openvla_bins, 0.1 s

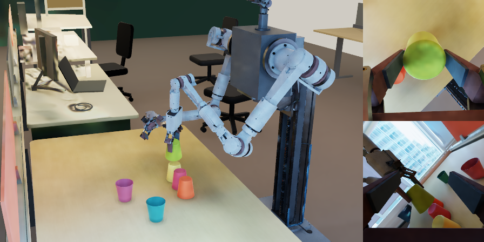R -134 48 1992, 10 28 -95, -65 74 15, 76. L -35 111 1923, -3 82 58, 42 -51 75, 61. Camera 954, 0 -94 -34

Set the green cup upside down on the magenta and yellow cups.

128 128 128 128 128 128 253 132 130 134 117 131 128 164
